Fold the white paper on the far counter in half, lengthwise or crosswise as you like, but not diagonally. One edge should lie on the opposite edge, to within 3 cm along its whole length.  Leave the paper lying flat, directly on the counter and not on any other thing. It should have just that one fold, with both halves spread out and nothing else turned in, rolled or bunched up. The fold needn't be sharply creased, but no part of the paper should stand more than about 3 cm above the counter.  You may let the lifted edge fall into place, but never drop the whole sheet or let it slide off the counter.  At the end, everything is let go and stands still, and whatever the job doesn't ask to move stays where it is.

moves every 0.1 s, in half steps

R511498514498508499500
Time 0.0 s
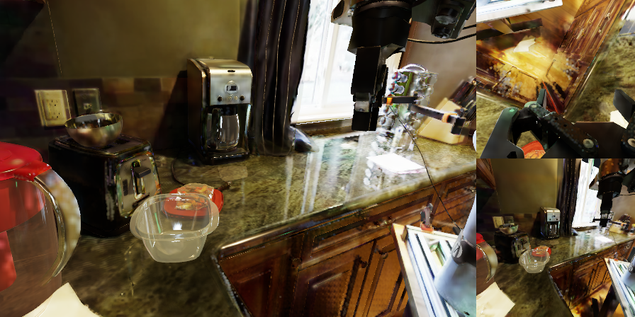C522 R549535347498597476446478419089e671471350

R519496529498514499500
R537492553497526496500
R554490572497534496500
R567488583498540495493
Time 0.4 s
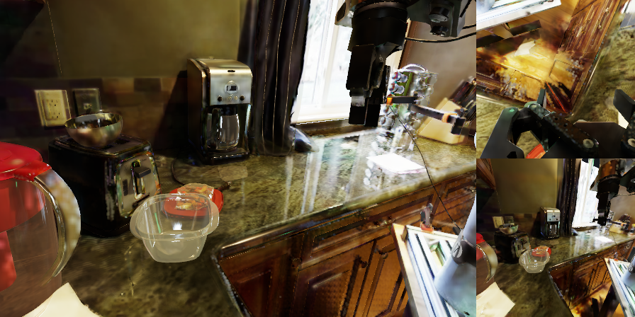C522 R552534354496596474437477426088e673472348

R572488586500542496493
R576488583500542496492
R575490580500542496500
R575492580498542495495
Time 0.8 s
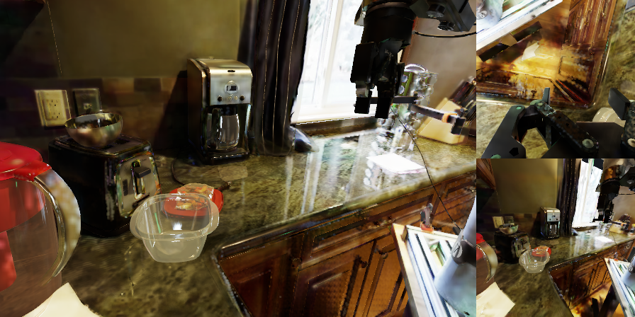C522 R561532366493596474423478440079e678476343

R573492579498542495500
R573494579498542495495
R574494578498540495500
R574494578496540494495
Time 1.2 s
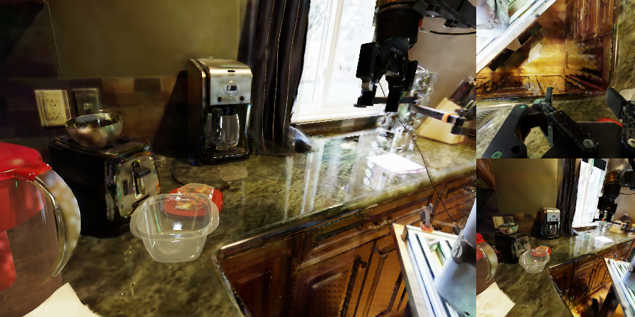C522 R568530377490596474413478455073e680479339

R573494575496540494500
R573494575496540494495
R573492575497540492500
R573490575497540492500
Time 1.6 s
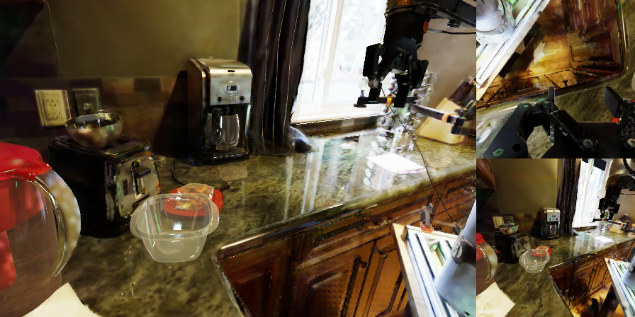C522 R579530391486596474405480475068e680481333

R571488574497538492500
R571484574496538494495
R571484574496538494495
R573484575497538492494
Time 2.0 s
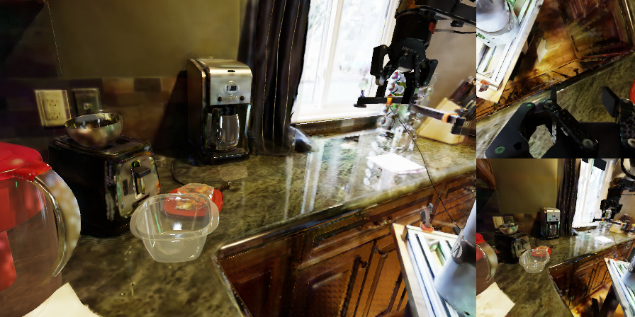C522 R588529402483595476402481493063e678481330

R572484577495536491500
R572484577495536491495
R569486578494536490500
R571486578494536490494
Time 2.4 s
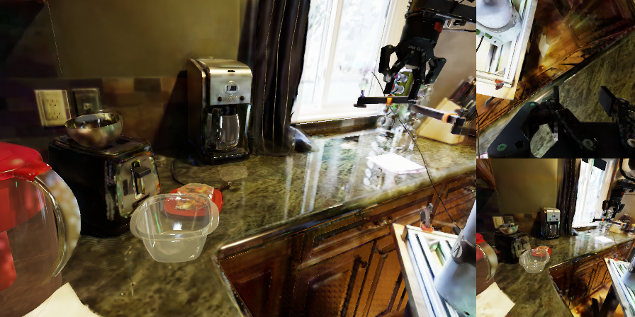C522 R597528413480596478402482511057e675480328

R571486578494536490500
R571486578494534490500
R571488578493534492500
R571488578493534492495
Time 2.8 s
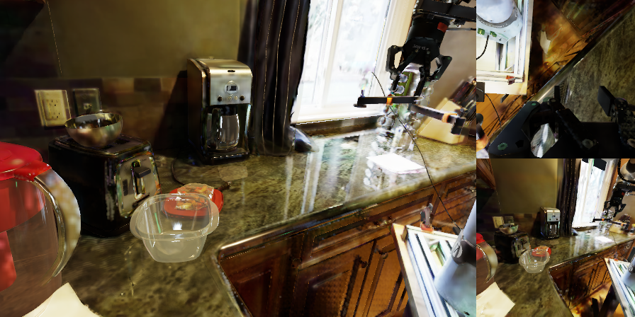C522 R606527424478595480405484527054e670476330

R573488579493534492495
R572488581494534490493
R572488581494534490500
R571490583495534491495
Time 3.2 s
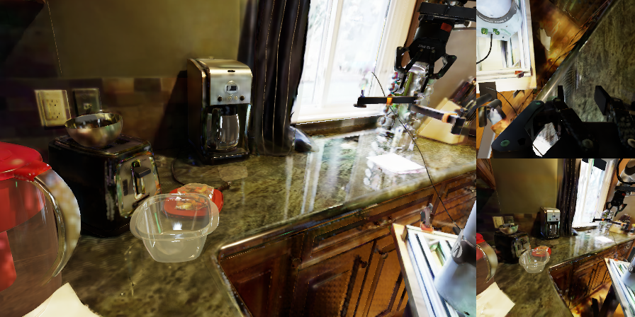C522 R616526435477595480410487542047e666472334

R573490584495532491500
R574492586495532491495
R573492588497532492500
R573492588497532492495
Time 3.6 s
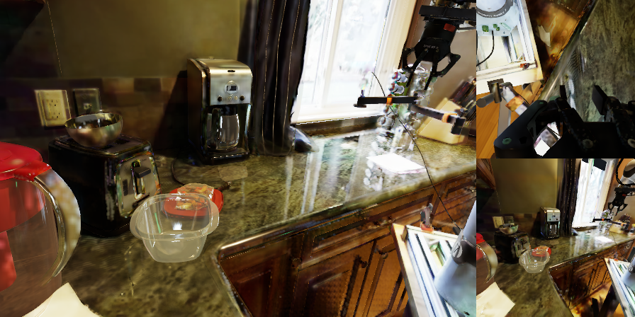C522 R626526445476595482417490556041e662468340

R573494588497532492500
R576494587497530492500
R576494587497530492500
R574494586497530492500
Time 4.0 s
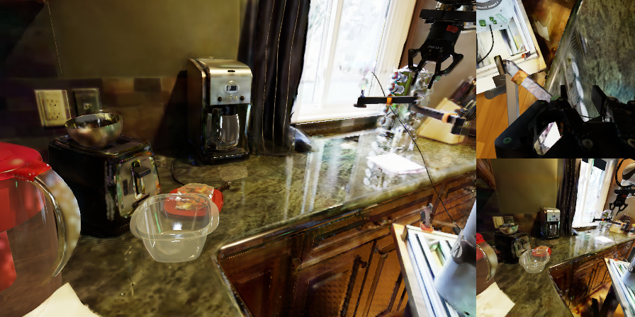C522 R636526456476596484426492567040e657465348

R573492588496530494500
R571492587496528494500
R569492588497528496500
R569498588497526496500
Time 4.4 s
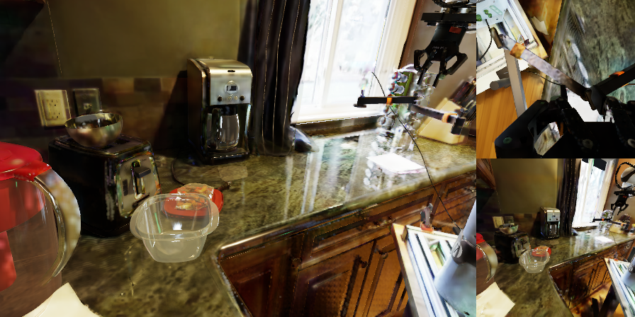C522 R647526466476596486436495576040e652463357

R569502588497524496500
R568518586498522495500
R567530583498520495500
R561546576498520495500
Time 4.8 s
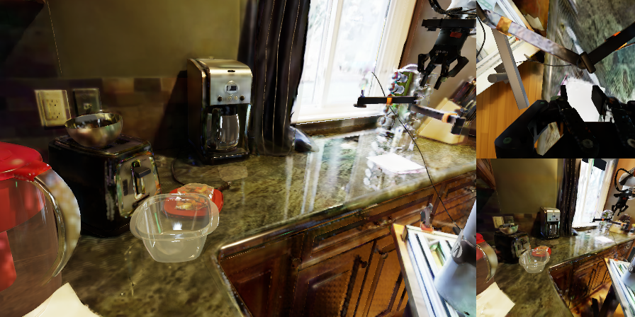C522 R656529477475596487445497584040e646462368

R557558570498518495500
R554568564498518495500
R550574557500516496500
R546578551500516496500
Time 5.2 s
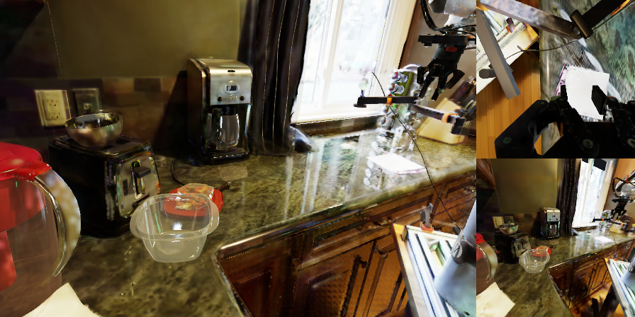C522 R663539484476596488454499589040e639463379

R543582545499514497500
R538586541499512497500
R535592534501512498500
R530596530501508498500
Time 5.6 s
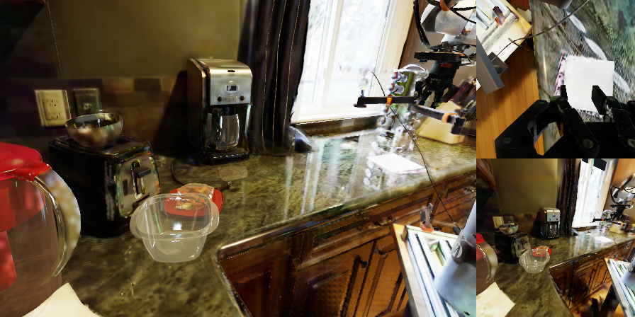C522 R667552489476596489460501592040e634465389

R526598524503506499500
R524600520
R520600518
R515600514
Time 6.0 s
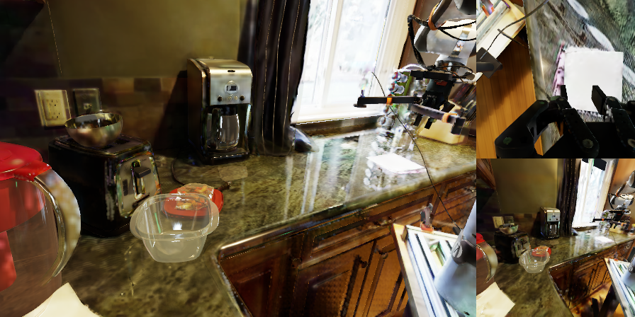C522 R670566492477597489462501593040e630469397

R512600512
R506600510
R505596509
R504572506
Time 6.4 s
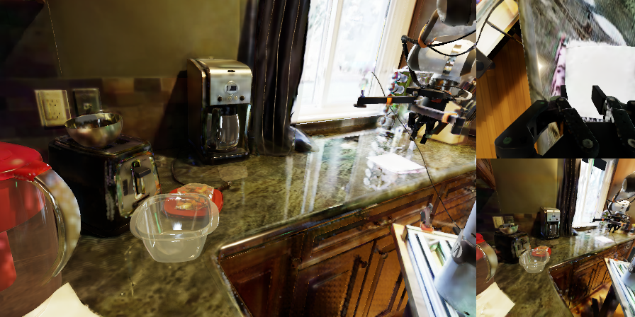C522 R671581492477597489462502593040e628472403

R504562506
R504552506
R504546506
R502542505
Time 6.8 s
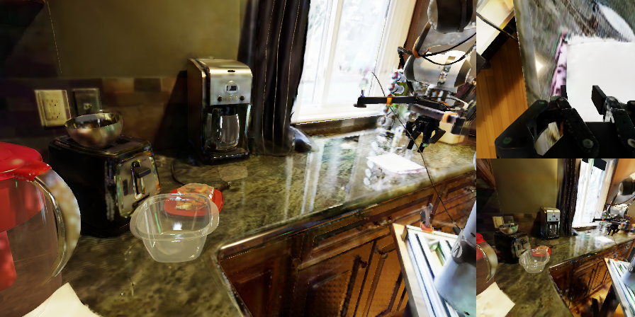C522 R671589492477597488462502593039e627475407

R502532505
R502526505
R502522505
R502522505
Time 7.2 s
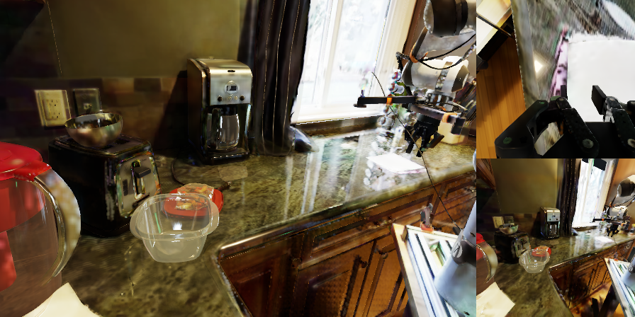C522 R671593492477597488462502593039e626476409

R502524505
R502524505
R502522505
R502516505
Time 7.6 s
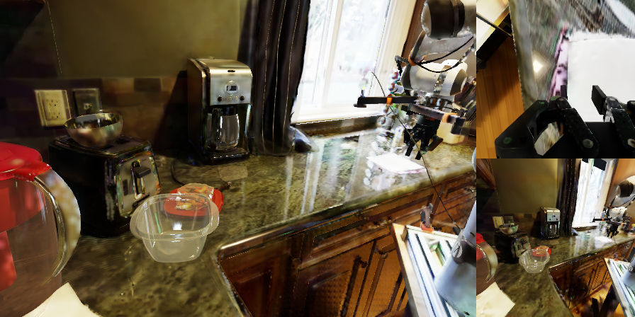C522 R671595492477597488462502593039e626477410

R502510505
R502506505
R500504504
hold
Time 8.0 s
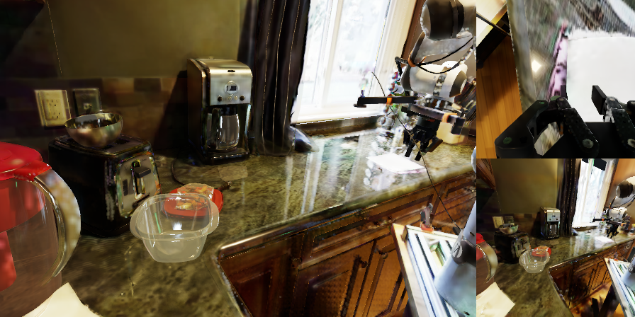C522 R671596493477597489462501593039e626478411

hold
hold
R496498498
R496496498
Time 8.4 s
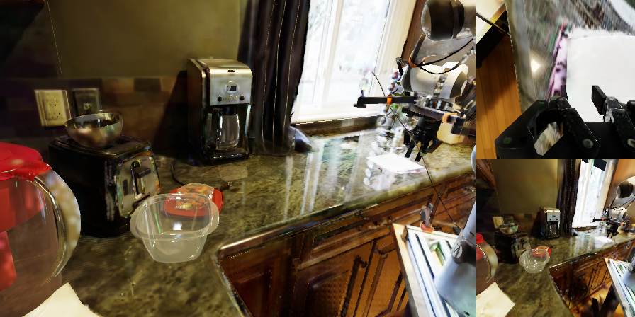C522 R672597493477597490462500592039e626478411

R496496498
R498496499
R498496499
R498496499
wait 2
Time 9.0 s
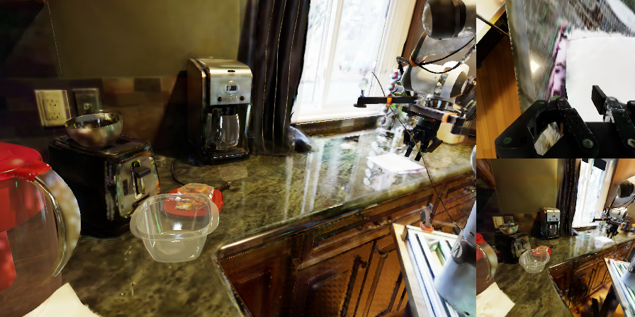C522 R671596493476597491462500592039e627477410

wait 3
R499506497
R500512496
R499516493
R497520492
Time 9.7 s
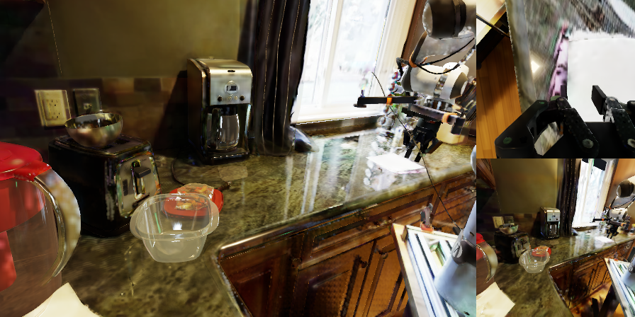C522 R671598492476597490462500593039e627477410

R498518495
R498518495
R498518495
R498520495
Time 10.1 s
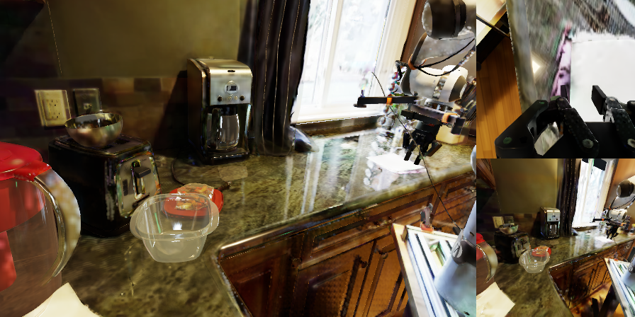C522 R670600491476597490462500592039e626477410

R498520495
R499518497
R501520498
R502520501
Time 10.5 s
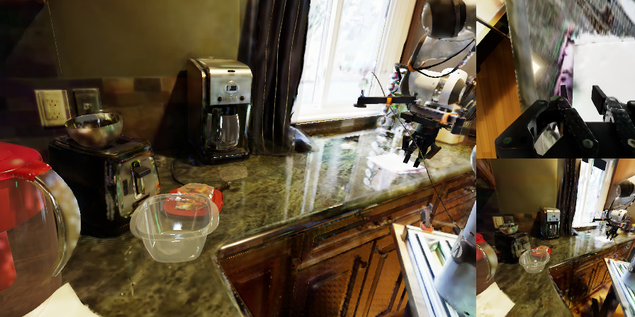C522 R669602490476597490462500592039e626477410

R504524502
R505526503
R507526503
R509528504
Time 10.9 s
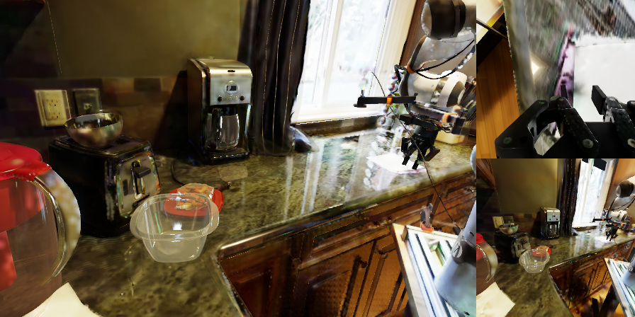C522 R669604490475596491462499593039e626478411

R509528504
R509530504
R509532504
R511528505
